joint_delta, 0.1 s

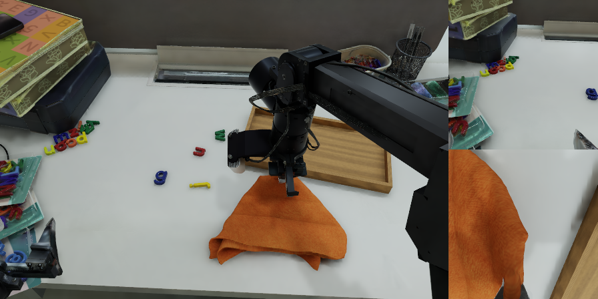R joints 29 122 109 -72 3 -63, 387 -105 90, 9 -1 -100, 100 1 9, 9. L joints 1 3 0 -6 -2 0, 242 301 132, 98 1 -18, 2 -100 2, 88. Camera -28 -14 617, 67 2 -74, 4 -100 0

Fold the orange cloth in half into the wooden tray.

R471461451550515478491
